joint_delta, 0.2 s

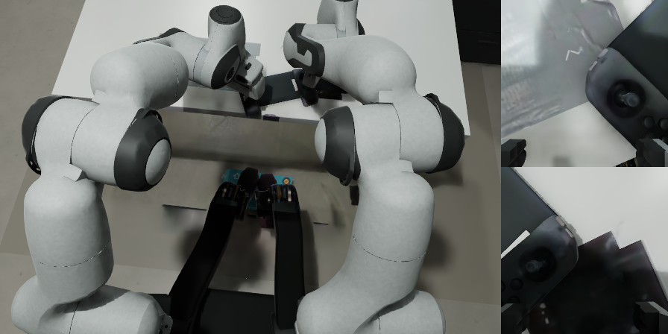R joints 2 36 -1 -95 0 131 -15, 685 -232 45, 0 0 -100, 88 -48 1, 78. L joints -11 31 -10 -104 7 134 50, 612 27 44, 0 0 -100, -49 -87 0, 78. Camera -32 -31 981, 40 0 -92, 2 -100 1

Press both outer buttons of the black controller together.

R498502502503504496499500 L501502500505500497503500
